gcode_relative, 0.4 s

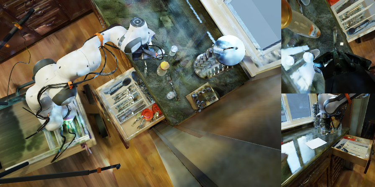R 653 106 71, 3 -26 -97, -94 32 -11, 6. Camera 498 -214 1247, 4 10 -99, 93 -37 0

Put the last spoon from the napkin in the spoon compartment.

G91 G1 X-55.9 Y-20.3 Z-5.8 A0.7 B1.1 C-10.4 S0.0
